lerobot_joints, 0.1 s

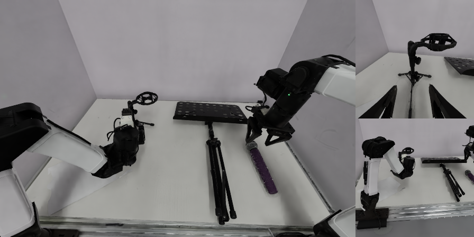R joints 24 90 88 -84 -9 25, 250 -261 208, 0 16 -99, 1 99 16, 65. L joints -47 105 39 51 -57 -13, 378 203 138, 97 19 -16, 19 -98 -2, 63. Camera -88 6 591, 75 0 -66, 2 -100 2
{"right_j1.pos": 23.9, "right_j2.pos": 89.9, "right_j3.pos": 88.0, "right_j4.pos": -83.9, "right_j5.pos": -8.8, "right_j6.pos": 25.3, "right_grip.pos": 70, "left_j1.pos": -47.4, "left_j2.pos": 105.4, "left_j3.pos": 38.7, "left_j4.pos": 51.0, "left_j5.pos": -57.2, "left_j6.pos": -12.6, "left_grip.pos": 67}

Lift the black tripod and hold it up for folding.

{"right_j1.pos": 23.9, "right_j2.pos": 89.9, "right_j3.pos": 88.0, "right_j4.pos": -83.9, "right_j5.pos": -8.8, "right_j6.pos": 25.3, "right_grip.pos": 71, "left_j1.pos": -46.8, "left_j2.pos": 106.3, "left_j3.pos": 39.1, "left_j4.pos": 52.9, "left_j5.pos": -56.5, "left_j6.pos": -11.6, "left_grip.pos": 68}
